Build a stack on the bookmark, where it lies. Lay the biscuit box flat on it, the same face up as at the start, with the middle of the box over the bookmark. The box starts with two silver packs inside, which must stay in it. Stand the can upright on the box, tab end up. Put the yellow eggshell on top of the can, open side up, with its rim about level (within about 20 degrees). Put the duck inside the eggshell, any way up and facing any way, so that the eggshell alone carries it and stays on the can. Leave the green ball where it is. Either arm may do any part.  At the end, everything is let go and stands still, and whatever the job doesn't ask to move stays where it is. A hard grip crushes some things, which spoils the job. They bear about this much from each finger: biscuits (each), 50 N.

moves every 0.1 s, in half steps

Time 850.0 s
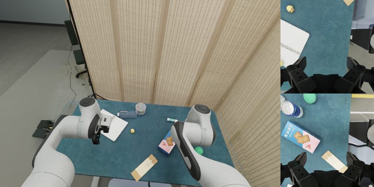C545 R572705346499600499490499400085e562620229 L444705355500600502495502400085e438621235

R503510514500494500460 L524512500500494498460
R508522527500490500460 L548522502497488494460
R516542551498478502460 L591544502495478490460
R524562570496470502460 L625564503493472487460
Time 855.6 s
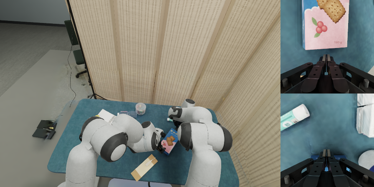C545 R590772410492599490578500438001e573639323 L549772359541590484571458444002e467632318

R496520502 L504520504
R498518502 L504516504
R498516502 L504514504
R498512502 L504510502
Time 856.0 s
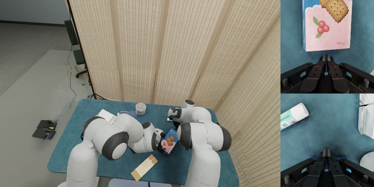C545 R590774409492599490578500438001e573640324 L549774359541590484571458444002e467634319

R498508504 L502506502
R498506504
R498504504
R498504504
R498504504
R500502502
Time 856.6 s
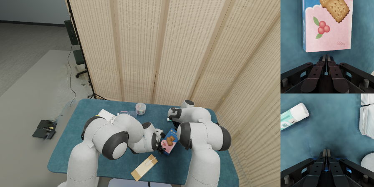C545 R590775410492599490578500438001e573640324 L549775359541590484571458444002e467634320

hold
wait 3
R497502494 L504502504
R495502488 L509502509500502502499
R493502485 L511502513
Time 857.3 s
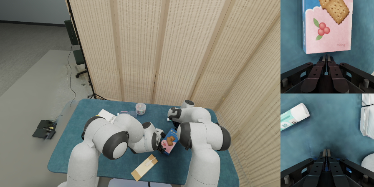C545 R590776410492599490578500438001e573641325 L550775360541590484571457444002e468635320

R488502479 L513502515
R486500475 L511504515
R483498471 L511504515
R481496467 L511504517
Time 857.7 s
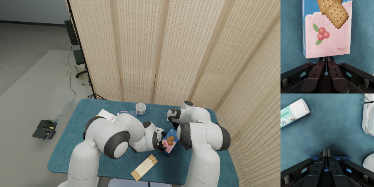C545 R588777409492599490579500438001e573641325 L552775362542589484571457445002e468636321

R481492463 L514504519
R474488456 L518502527
R467488447 L525502536
R467482447 L525498536
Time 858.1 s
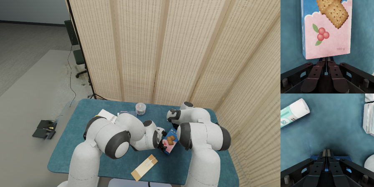C545 R588777409493600493579502438001e573640324 L552775363541589482570456444002e469636321

R467480445494500501499 L523494534
R465460443492500501499 L521474534
R465444443490500501499 L519456533
R447430418490506501499 L493436515504504502499
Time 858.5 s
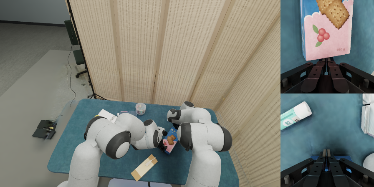C545 R588774410493600495579503438001e572638322 L553774363541589480570456444002e469636321

R429420392488512501499 L466420497506510501499
R408436357486522501499 L430422476506518501499
R389456331486528501499 L400430462510524501499
R380476314486530503499 L386440454510526501499
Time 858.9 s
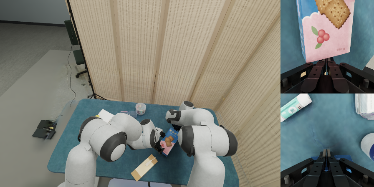C545 R582766402493600497573503431001e570630314 L544770356538589475564455438002e465631316

R373488308486530503499 L383448448510526499499
R373492306486532503499 L389452447508526499499
R371490310488532503499 L395454447508524499499
R370488312490532505499 L401454446508524497499
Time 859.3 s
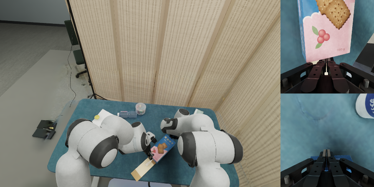C545 R570767384492600496562502421001e566623303 L525770345534589470554455429002e458624308

R370484314490532505499 L405454446510524497499
R368484315490532505499 L409452446510526497499
R368484317490530503499 L411452447510526497499
R368486319490530503499 L415454447510526497499
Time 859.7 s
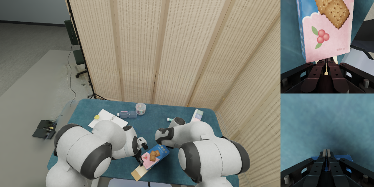C545 R557766367490599497549502413001e563618292 L508769334529589465543455421002e454619299

R368488319492530503499 L420454451508524497499
R382500339492524501499 L441468463508520497499
R398510360492518501499 L462478477508514497499
R423518392492512501499 L494488497508508495499
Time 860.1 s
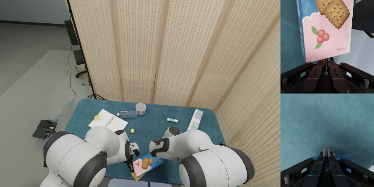C545 R546767352489599498538503408001e561615284 L494770325525589463534456417002e452616291

R439522419492506501499 L517494511508504495499
R449520438492504501499 L530496522508500495499
R450520450492500501499 L534498525506498496499
R448524456492498501499 L536502521504498496499
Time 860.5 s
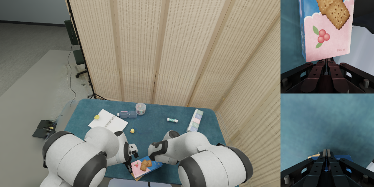C545 R546769348489599499535503406001e560615284 L492771325524590464533457416002e452616291

R448528456492496501499 L538508521
R454528458492496501499 L532508517
R461528461490496501499 L527508516
R473522468490494501499 L519502512
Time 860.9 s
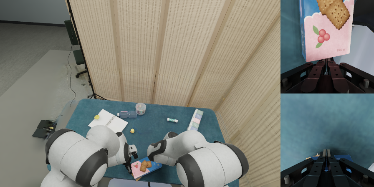C545 R545772347489599499534503406001e559616286 L491774324524590464532457416002e452617294

R484518475492494501499 L509498511
R501512484492496501499 L490494505
R517510492494496501499 L474494498
R524502496494498501499 L467488493
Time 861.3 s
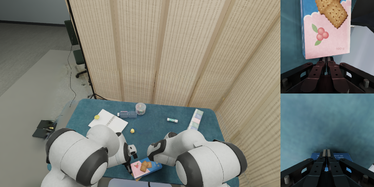C545 R546773347489599498536502407001e559616288 L491774325526590464531457415002e452617295

R528496500494498501499 L459484487
R524496496494498501499 L463484485
R515498493 L468482483
R509498489 L474482482
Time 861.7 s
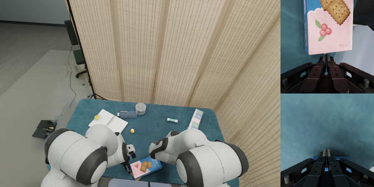C545 R549773348488599498535502406001e560617288 L489774325527590465532457415002e451617295

R507500487494496499499 L477482484
R507500485496496498499 L476482482
R507500487 L476482482
R507500489 L479482486
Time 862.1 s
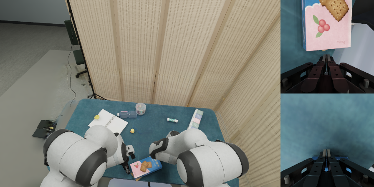C545 R549773348489599496537501407002e560617288 L487774323527589464532456416002e451616293

R503498490 L486484495
R501498492 L494486503
R497498494 L501492506
R497496494 L504496504
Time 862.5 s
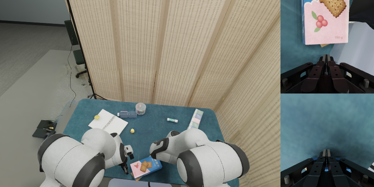C545 R550773347489599495537500407002e560617288 L486771323527590465532458415002e450615288

R497496494 L504502502
R498496496 L504504500
R498496496 L504506500
R496496498 L504506500
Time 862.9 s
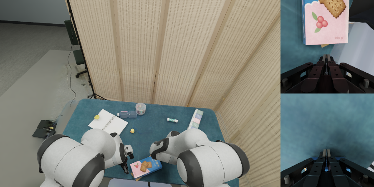C545 R550773347489599495537499407002e560616288 L486771323527590465532458415002e450615288

R496496500 L504506500
R498496500 L504506500
L504506500
L502506500
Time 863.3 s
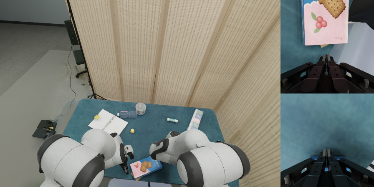C545 R549772347489599495537500407002e560616287 L486771323527590465532458415002e450615288

L502506502
L500506502
L500506502
L500504504
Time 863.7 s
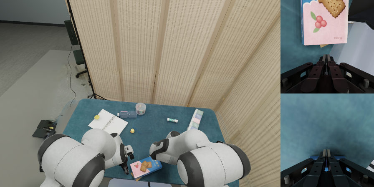C545 R549772347489599495537500407002e560616287 L486772322526590465533457416002e450615288

L500504504
L503502506
L501500506
L501500506
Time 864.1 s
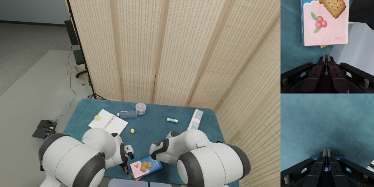C545 R549772347489599495537500407002e560616287 L486772323527590465533457416002e450615289

hold
hold
hold
hold
hold
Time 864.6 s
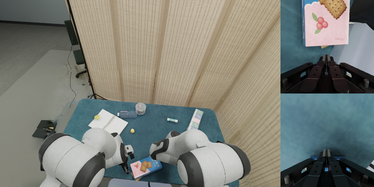C545 R550772347489599496537500407002e560616287 L486772323527590465533457416002e450615289

R502490504500500500540 L496472502502500502540
R507480507498498500540 L495442506504500504540
R507454507500498500540 L470422545509500507540
R504430506500500500540 L445406581515500509540
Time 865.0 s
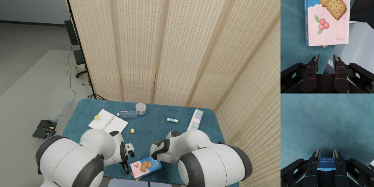C545 R550770347490599496537500407034e561615284 L485768327523591466533460415036e450614286

R522396518500500498540 L418420617517498509537
R545372528502500496540 L399442633517496507524
R586382549502502496533 L393466638513496507511
R618402566503504494520 L395482637508498505500
